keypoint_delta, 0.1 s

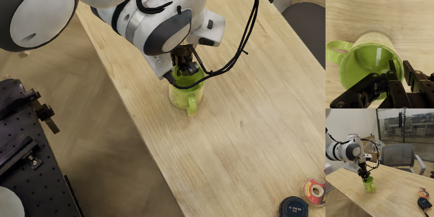R 39 902 516, 0 100 0, -52 0 86, 19. Camera 980, 0 91 41, 100 0 0

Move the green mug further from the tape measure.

R499498498517500473484500528
